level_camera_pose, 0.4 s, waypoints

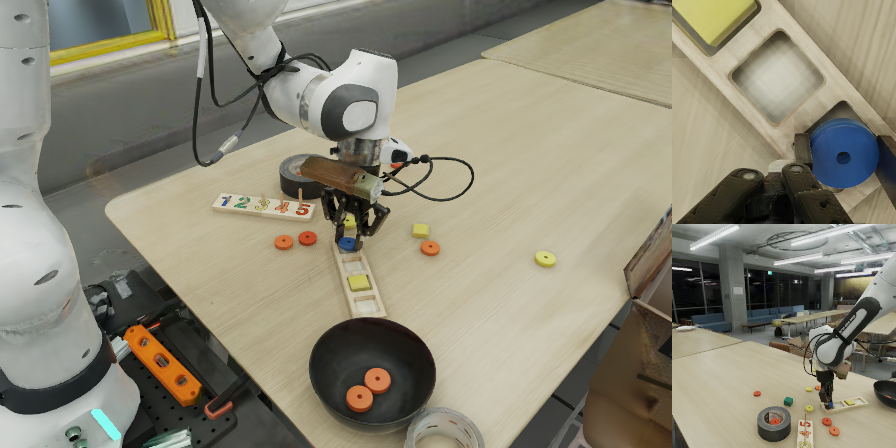R 27 576 700, -10 98 -16, -84 0 54, 36. Camera 602, 0 61 79, 100 0 0
R507644425490598484416500554036

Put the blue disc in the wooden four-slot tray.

R506644426489598483416500554055
